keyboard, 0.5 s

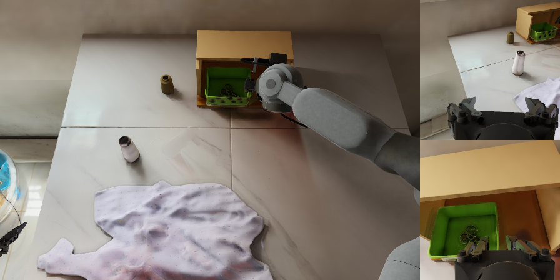R 135 834 604, -9 81 58, 99 13 -2, 32. L -453 728 172, 34 58 74, 91 -1 -41, 89. Camera 936, 0 89 45, 100 0 0

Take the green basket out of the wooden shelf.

R> a1 f34 w26 x1
